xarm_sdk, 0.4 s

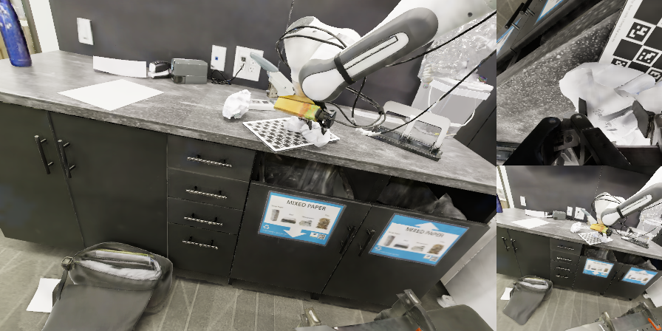R 714 -62 53, 20 -52 -83, 83 54 -14, 50. Camera 28 361 347, 81 -25 -53, -19 -97 17
arm.set_servo_cartesian([714.3, -61.5, 53.3, -170.3, 32.7, 128.4])
arm.set_gripper_position(484)

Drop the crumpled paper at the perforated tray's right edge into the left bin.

arm.set_servo_cartesian([709.7, -60.9, 91.8, -170.5, 32.6, 128.2])
arm.set_gripper_position(102)
